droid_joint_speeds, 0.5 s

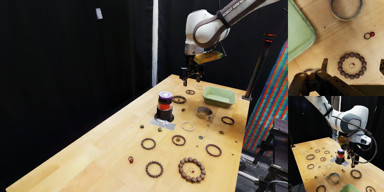R joints -6 24 0 -107 -3 129 21, 615 -72 140, -6 -5 -100, 43 90 -7, 88. Camera 357 658 484, 55 -67 -50, -78 -63 -1

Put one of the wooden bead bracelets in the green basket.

[0.01, 0.27, 0.00, 0.28, 0.06, 0.04, 0.11, 0.00]
